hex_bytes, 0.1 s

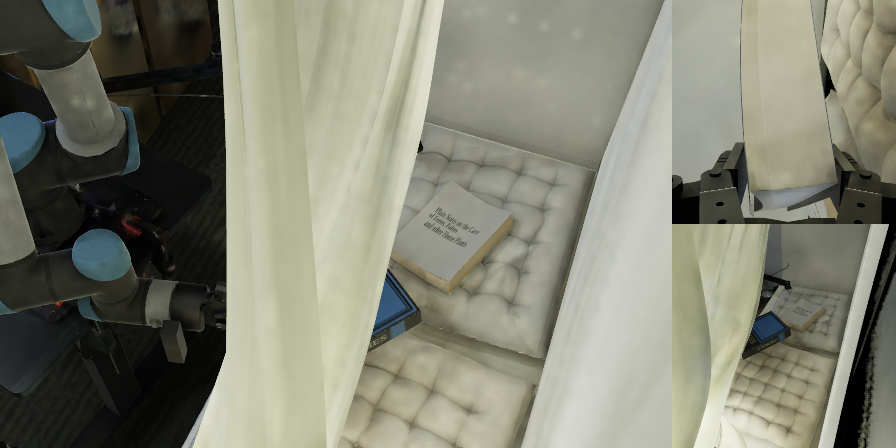R -101 1151 672, 99 2 -11, -2 100 0, 41. Camera 1299, 0 80 60, 100 0 0

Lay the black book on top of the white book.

6FE7F08A2800800800FC8
